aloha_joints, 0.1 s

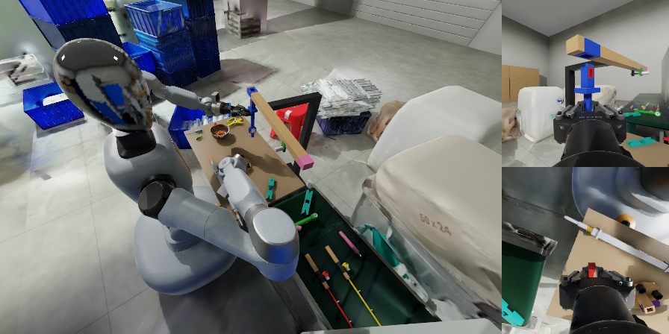R joints -133 -36 86 139 -32 21 -58, 312 -114 473, 26 14 -96, -39 92 2, 18. L joints 144 10 -80 -94 -94 -33 42, 543 240 656, 59 -80 8, -80 -59 0, 20. Camera 75 -585 1304, 32 57 -76, 87 -49 0
[2.508, 0.180, -1.404, -1.644, -1.644, -0.570, 0.727, 0.20, -2.328, -0.635, 1.497, 2.430, -0.567, 0.370, -1.006, 0.17]

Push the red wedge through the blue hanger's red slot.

[2.508, 0.180, -1.404, -1.644, -1.644, -0.570, 0.727, 0.00, -2.326, -0.673, 1.514, 2.406, -0.499, 0.327, -0.916, 0.00]
